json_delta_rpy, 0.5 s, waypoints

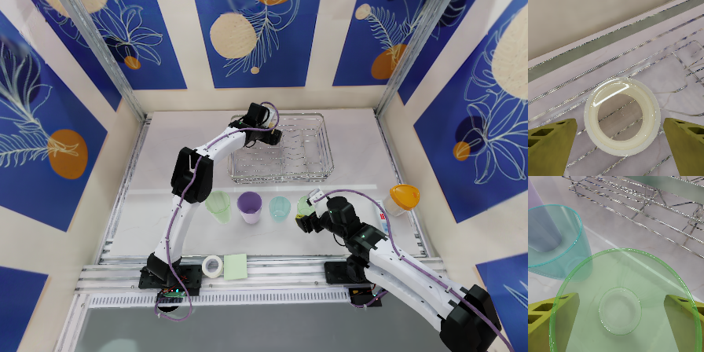R 201 -162 77, 63 46 -62, 60 -80 1, 80. L 556 -28 89, 61 -37 -70, -50 -86 2, 88. Camera -118 -7 854, 51 0 -86, -2 -100 -1

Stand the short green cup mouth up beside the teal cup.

{"right": {"position": {"x": 5.5, "y": 1.5, "z": -12.0}, "rotation": {"roll": 0.5, "pitch": -1.8, "yaw": -1.1}, "grip": 0.42}, "left": {"position": {"x": 12.9, "y": -7.7, "z": 1.9}, "rotation": {"roll": -2.1, "pitch": -3.2, "yaw": 0.1}, "grip": 0.93}}
